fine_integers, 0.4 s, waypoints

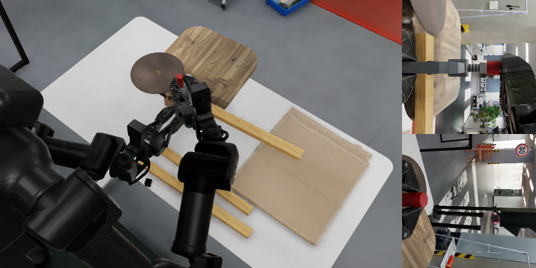R 495 -58 339, 49 86 -16, 87 -49 2, 19. L 478 -63 215, 99 10 -6, 10 -99 1, 14. Camera -68 -611 1270, 41 35 -84, 64 -77 -1
49516,-5843,33853,-17260,-10238,-14798,1871,47770,-6279,21532,-22389,-1219,-21034,1408

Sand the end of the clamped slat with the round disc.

48226,-7685,34090,-17226,-10239,-14779,3826,45166,-6468,21609,-22397,-1200,-21020,3786
